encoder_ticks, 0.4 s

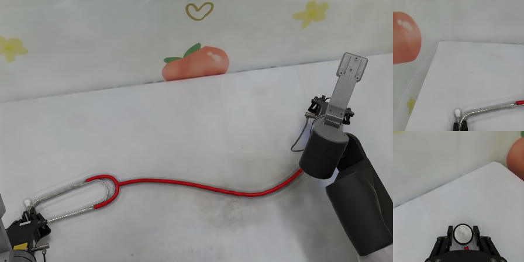R joints 11 7 -12 -87 39 32 -58, 546 -290 46, 65 -44 -62, -56 -83 0, 35. L joints 25 21 -10 -107 -26 32 4, 412 376 13, 78 9 -61, 12 -99 0, 7. Camera 131 82 827, 45 -7 -89, -16 -99 0
2179,2125,1908,1055,2494,2407,1389,35,2329,2292,1938,826,1751,2413,2089,7

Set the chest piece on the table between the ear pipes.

2161,2150,1857,1009,2499,2450,1450,0,2329,2292,1938,826,1751,2413,2089,0
